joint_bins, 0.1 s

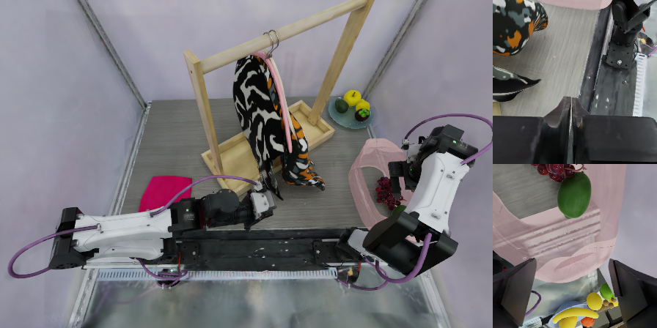R joints -39 73 74 -76 14 -31, 135 -488 206, 5 -35 -94, -16 -93 34, 83. L joints -77 61 44 -4 -1 0, 83 -41 220, 22 -91 -36, -97 -23 0, 0. Camera -113 16 852, 50 2 -87, -1 -100 -2

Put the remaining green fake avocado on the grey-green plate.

128 127 128 129 128 127 246 128 128 128 128 128 128 0
